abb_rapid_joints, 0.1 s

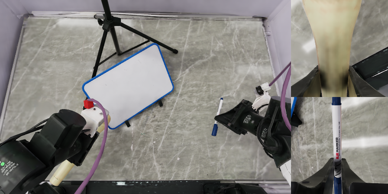R joints -7 65 39 -30 -24 28, 262 -258 107, 57 33 -75, -27 -79 -55, 9. L joints -38 64 61 -66 -3 -3, 170 184 169, 31 -20 -93, -56 -83 -1, 34. Camera 141 8 738, 29 -1 -96, 0 -100 1
T_ROB_R: MoveAbsJ [-7.3,64.8,38.5,-30.2,-24.0,27.8], vmax, fine, tool0;
T_ROB_R: g_MoveTo 8.8;
T_ROB_L: MoveAbsJ [-37.5,63.9,61.4,-65.7,-2.9,-3.3], vmax, fine, tool0;
T_ROB_L: g_MoveTo 33.8;

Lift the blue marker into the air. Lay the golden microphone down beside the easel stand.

T_ROB_R: MoveAbsJ [-8.3,60.2,36.2,-27.4,-29.3,33.1], vmax, fine, tool0;
T_ROB_R: g_MoveTo 0.0;
T_ROB_L: MoveAbsJ [-45.3,68.0,58.2,-55.6,0.4,2.0], vmax, fine, tool0;
T_ROB_L: g_MoveTo 0.0;
